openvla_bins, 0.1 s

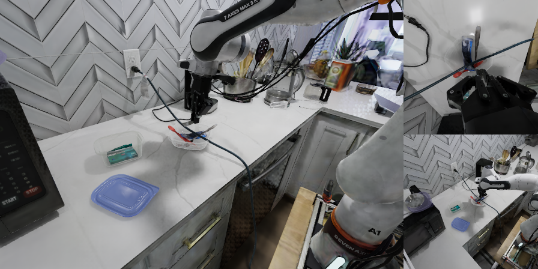R -25 -57 724, -17 87 46, 57 47 -67, 17. Camera 446, 5 -85 -52

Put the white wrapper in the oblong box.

109 131 120 128 129 129 0
